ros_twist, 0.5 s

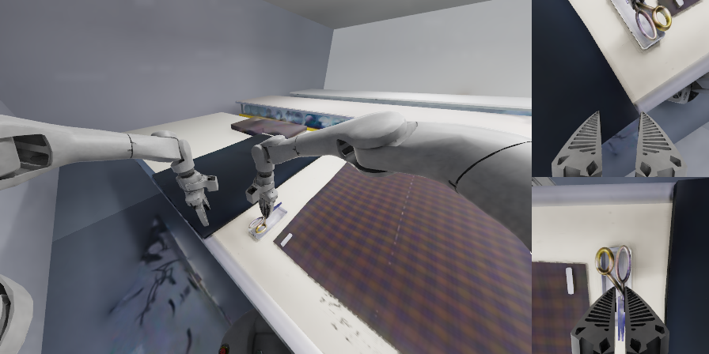R 550 44 64, 0 0 -100, 68 73 0, 18. L 521 322 89, 1 -5 -100, -97 -24 0, 86. Base. Camera 53 26 633, 82 2 -57, 1 -100 -2

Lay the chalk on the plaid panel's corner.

right_twist: {linear: {x: -0.003, y: 0.010, z: -0.007}, angular: {x: -0.02, y: 0.01, z: 0.07}}
right_gripper: {position: 0.000}
left_twist: {linear: {x: 0.002, y: 0.019, z: -0.001}, angular: {x: 0.01, y: -0.01, z: 0.05}}
left_gripper: {position: 0.088}
cmd_vel: {linear: {x: 0.000, y: 0.000}, angular: {z: 0.000}}
